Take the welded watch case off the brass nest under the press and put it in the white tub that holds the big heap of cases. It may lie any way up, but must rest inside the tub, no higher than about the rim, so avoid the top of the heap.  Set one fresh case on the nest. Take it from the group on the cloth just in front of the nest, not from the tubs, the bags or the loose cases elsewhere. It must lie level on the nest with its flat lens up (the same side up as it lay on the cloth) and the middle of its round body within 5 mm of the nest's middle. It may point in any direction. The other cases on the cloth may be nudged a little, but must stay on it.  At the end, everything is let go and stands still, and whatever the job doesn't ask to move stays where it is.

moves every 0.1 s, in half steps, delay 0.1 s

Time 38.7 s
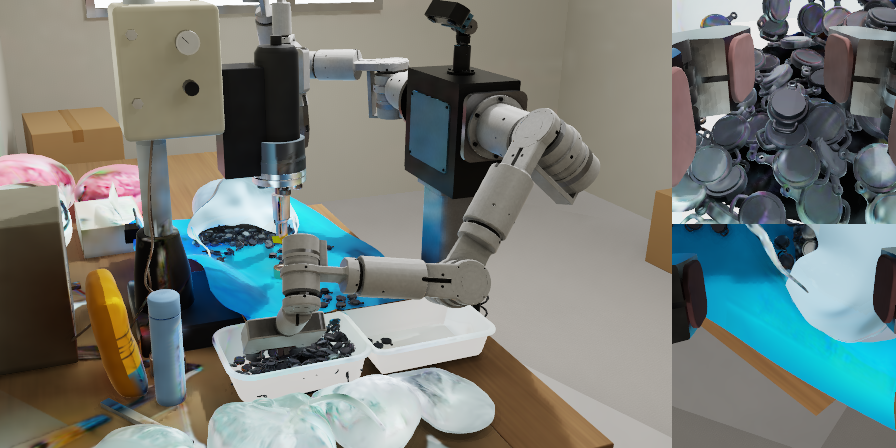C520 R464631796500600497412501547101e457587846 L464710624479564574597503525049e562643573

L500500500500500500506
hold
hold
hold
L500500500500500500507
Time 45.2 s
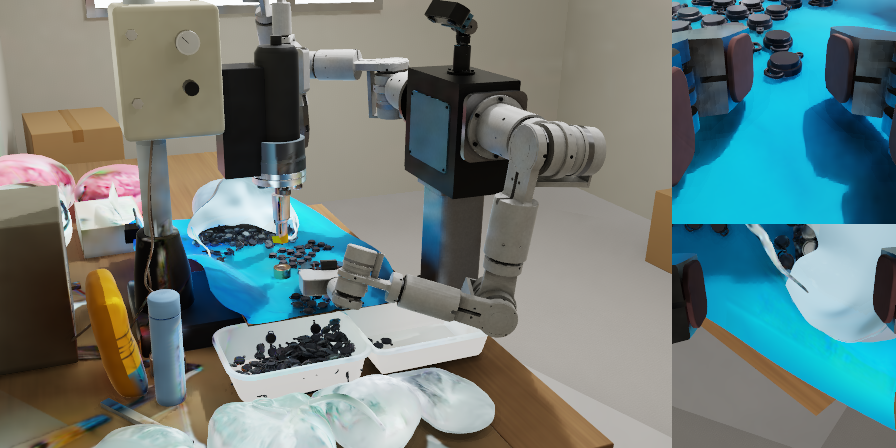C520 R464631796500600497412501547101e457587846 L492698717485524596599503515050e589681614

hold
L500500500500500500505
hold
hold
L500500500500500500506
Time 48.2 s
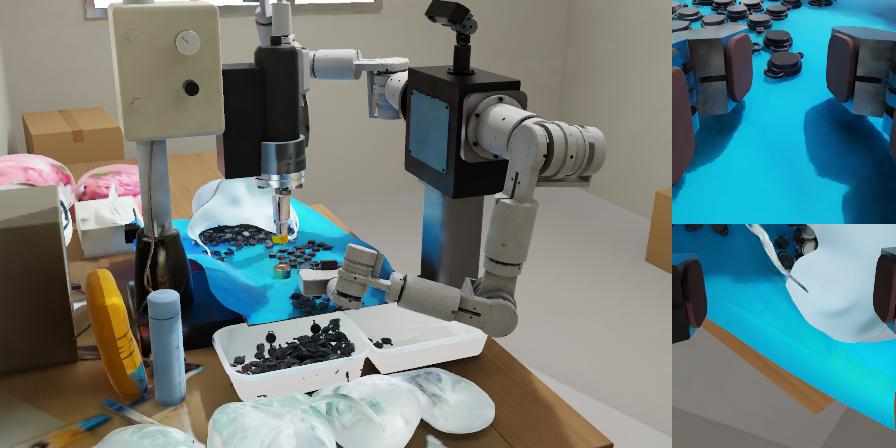C520 R464631796500600497412501547101e457587846 L492698717485524596599503515051e589681614

hold
L500500500500500500505
hold
hold
L500500500500500500505
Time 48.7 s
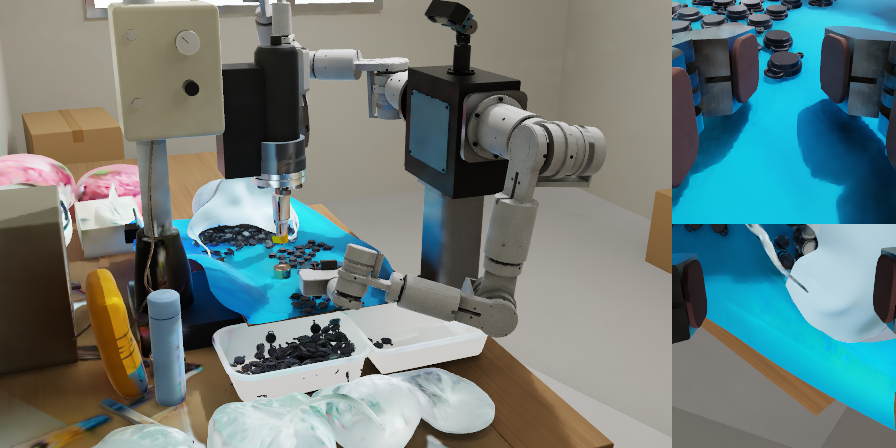C520 R464631796500600497412501547101e457587846 L492698717485524596599503515048e589681614

hold
hold
hold
L500500500500500500507
hold
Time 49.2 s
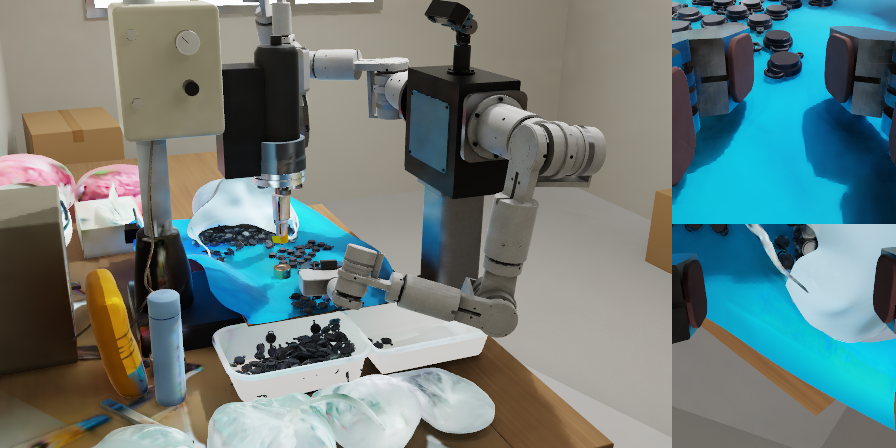C520 R464631796500600497412501547101e457587846 L492698717485524596599503515053e589681614

hold
hold
L500500500500500500506
hold
hold
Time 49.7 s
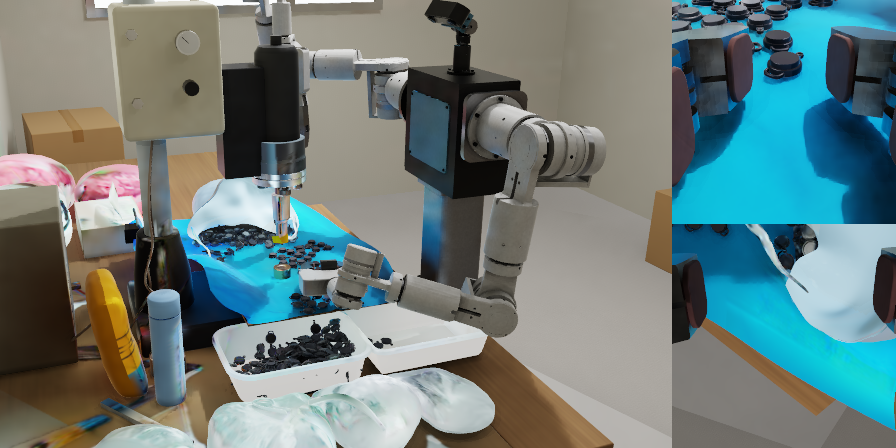C520 R464631796500600497412501547101e457587846 L492698717485524596599503515050e589681614

hold
hold
hold
hold
L500500500500500500506
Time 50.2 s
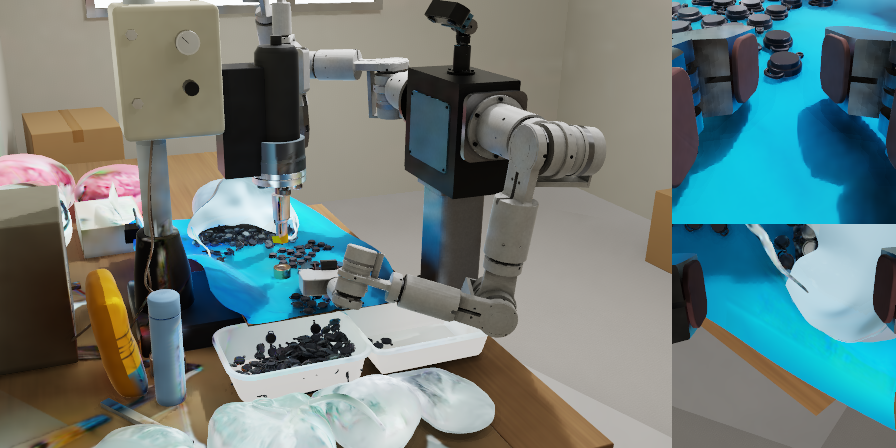C520 R464631796500600497412501547101e457587846 L492698717485524596599503515050e589681614

hold
hold
hold
L500500500500500500507
hold
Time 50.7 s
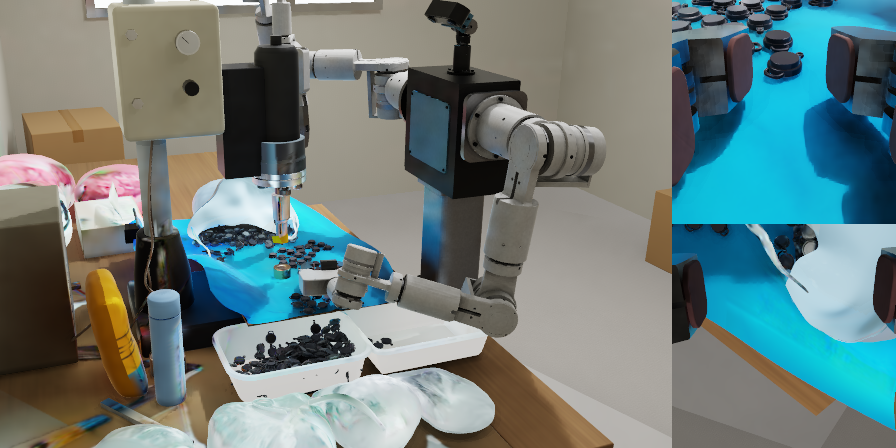C520 R464631796500600497412501547101e457587846 L492698717485524596599503515054e589681614

hold
hold
L500500500500500500505
hold
L498502504
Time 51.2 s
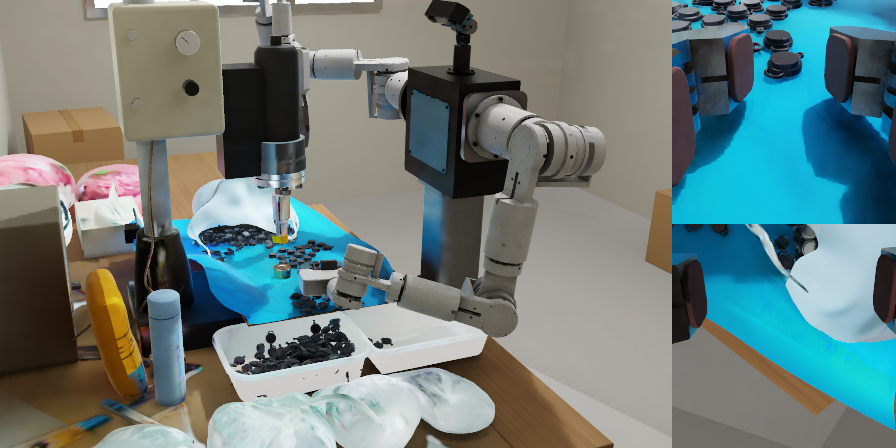C520 R464631796500600497412501547101e457587846 L492698717485524596599503515049e589681615

L497504507
L495506511
L494506515
L494502519
L496500520
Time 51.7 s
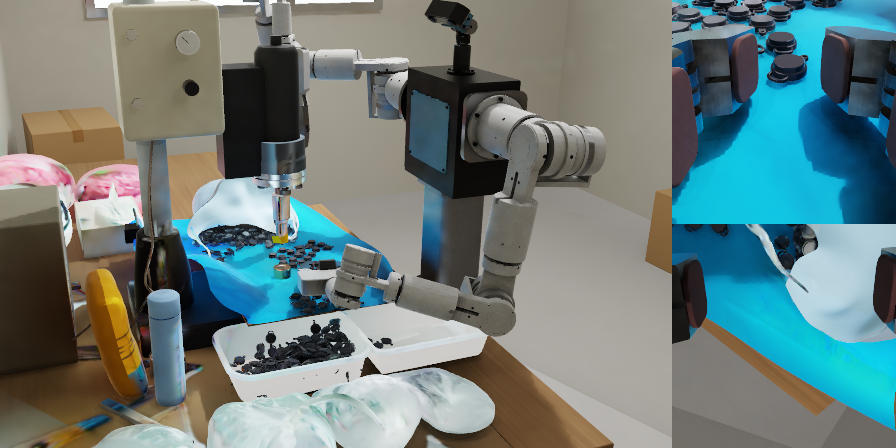C520 R464631796500600497412501547101e457587846 L491698720485524596599503515050e588681616

L497502523
L496502524500500500495
L497500523
L499500517500500500511
L501500509e499498491
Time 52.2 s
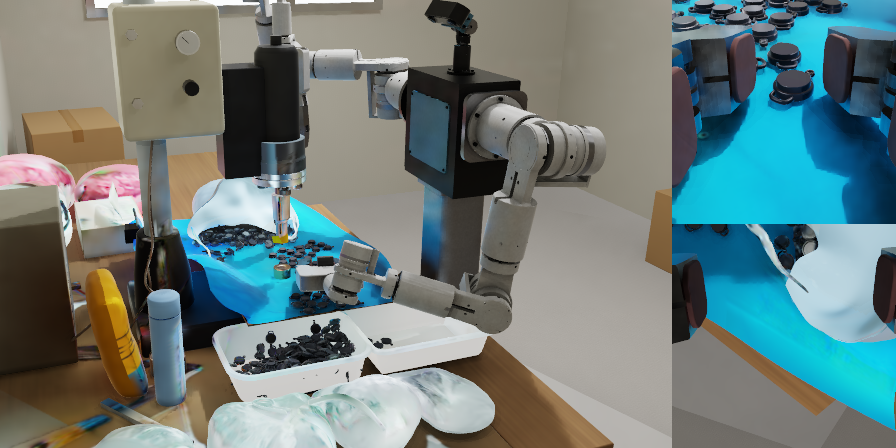C520 R464631796500600497412501547101e457587846 L490698725485524596599504515047e587681619

Le498498488
L500500500500500500507
hold
hold
hold
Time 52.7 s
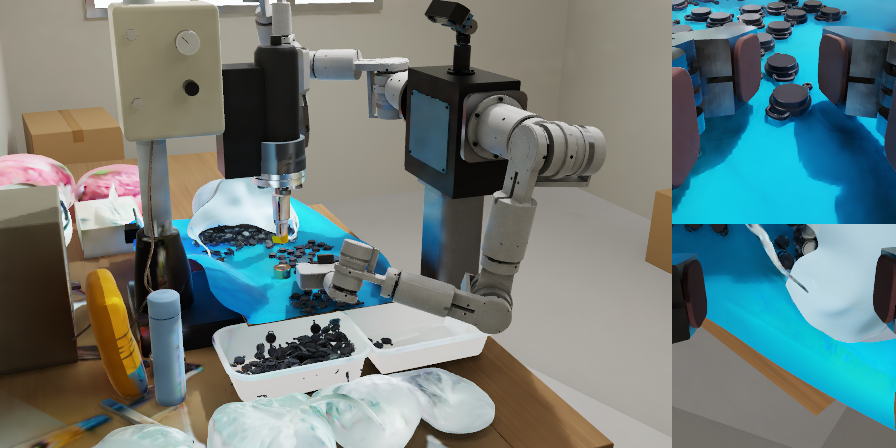C520 R464631796500600497412501547101e457587846 L490697727485523596599504515044e587681619

L502500501500500500506
hold
hold
hold
L500500500500500500505
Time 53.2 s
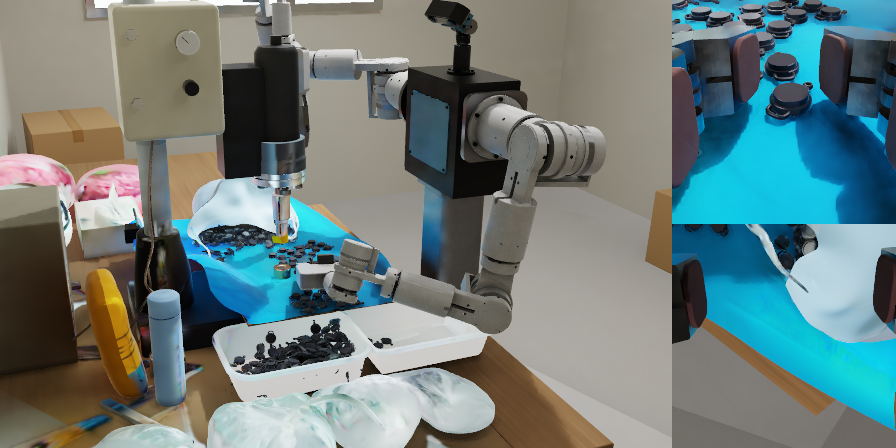C520 R464631796500600497412501547101e457587846 L490698727485523596599504515045e587681619

hold
hold
L500500500500500500505
hold
hold
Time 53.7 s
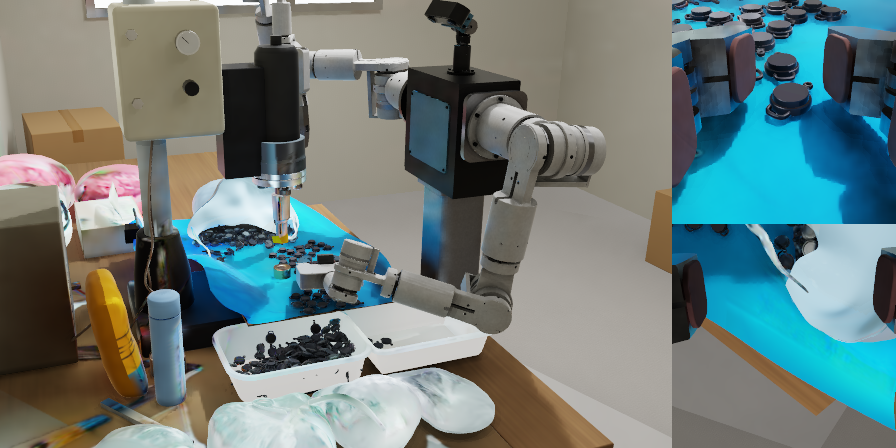C520 R464631796500600497412501547101e457587846 L490698727485523596599504515049e587681619

hold
L500500500500500500506
hold
hold
hold
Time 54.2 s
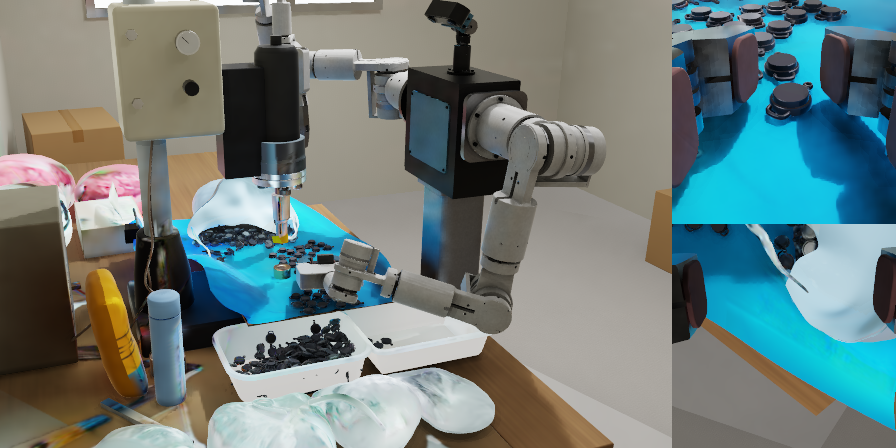C520 R464631796500600497412501547101e457587846 L490698727485523596599504515045e587681619

L500500500500500500507
hold
hold
hold
L500500500500500500507
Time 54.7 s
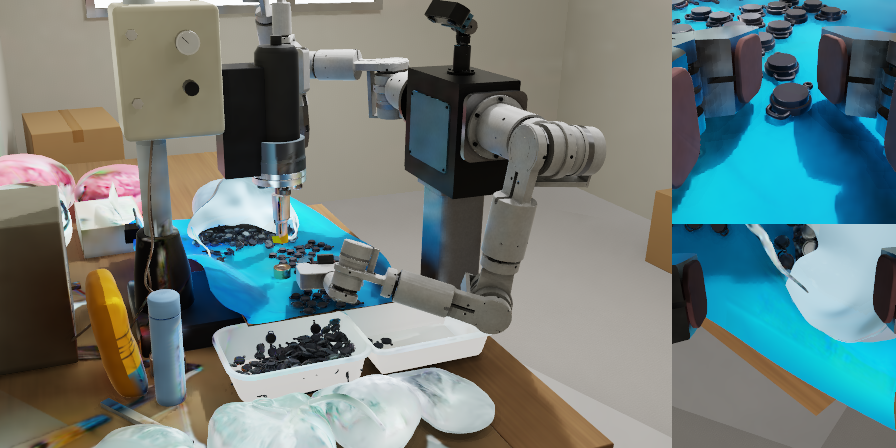C520 R464631796500600497412501547101e457587846 L490698727485523596599504515046e587681619

hold
hold
hold
L500500500500500500506
hold
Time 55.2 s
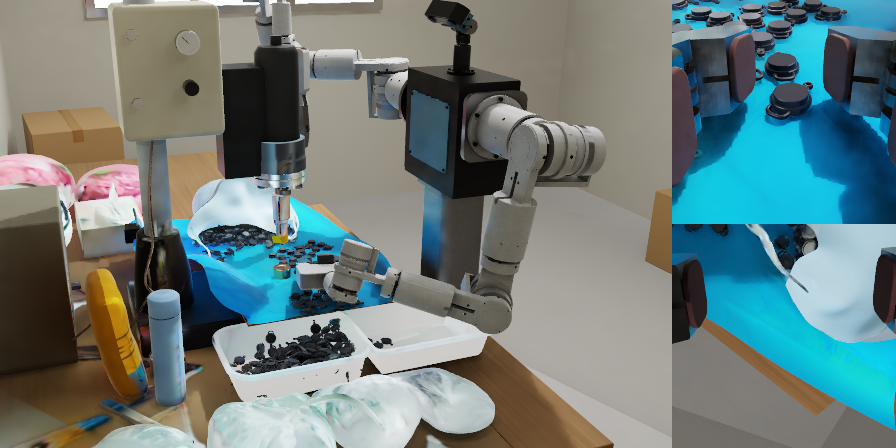C520 R464631796500600497412501547101e457587846 L490698727485523596599504515050e587681619

hold
L500500500500500500505
hold
hold
hold
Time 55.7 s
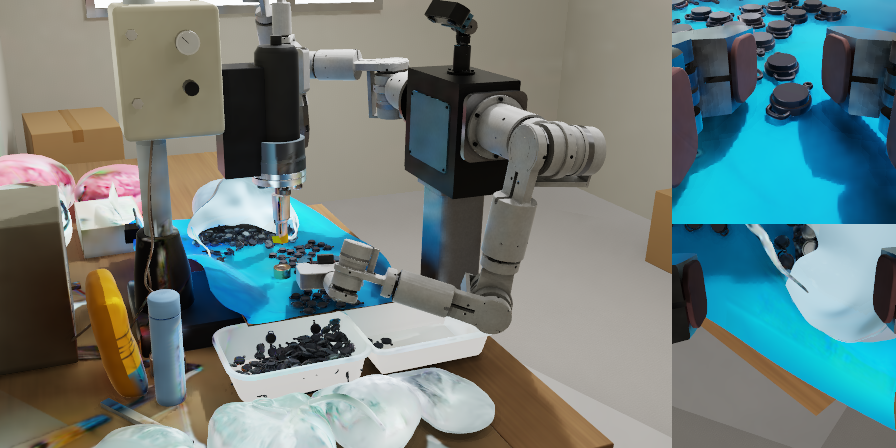C520 R464631796500600497412501547101e457587846 L490698727485523596599504515046e587681619

L500500500500500500505
L500500500500500500505
hold
hold
L500500500500500500505
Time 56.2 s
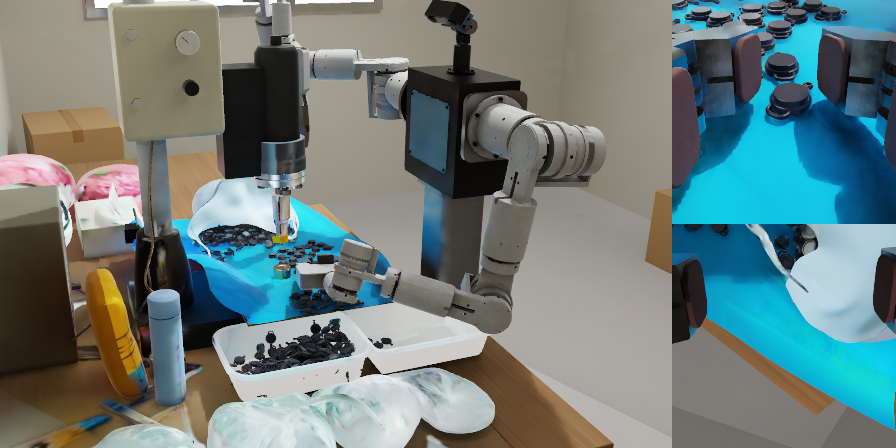C520 R464631796500600497412501547101e457587846 L490698727485523596599504515043e587681619

hold
hold
hold
L500500500500500500506
hold
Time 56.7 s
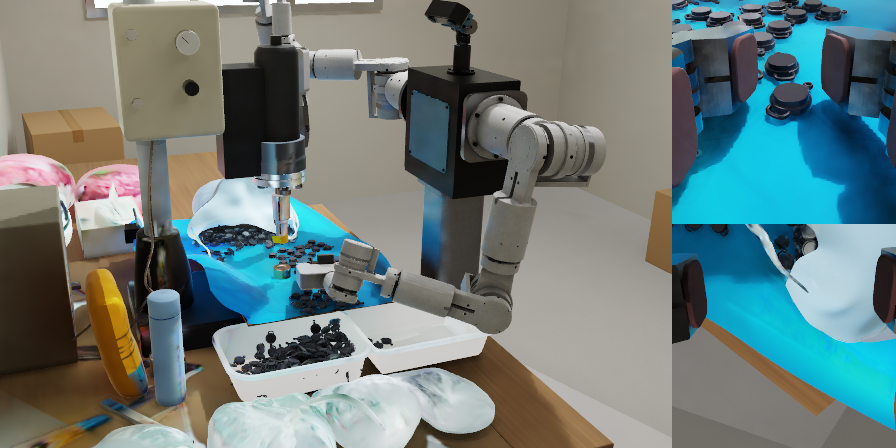C520 R464631796500600497412501547101e457587846 L490698727485523596599504515049e587681619

hold
hold
L500500500500500500506
hold
hold
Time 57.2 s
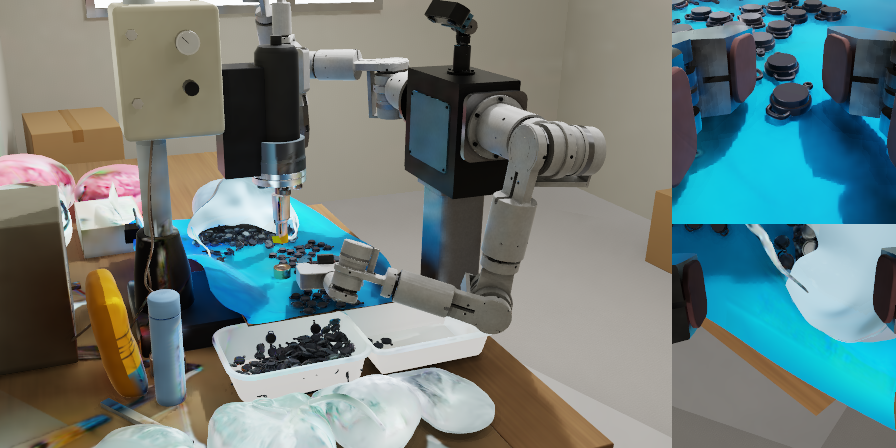C520 R464631796500600497412501547101e457587846 L490698727485523596599504515048e587681619

hold
L500502500500500500507
hold
hold
hold
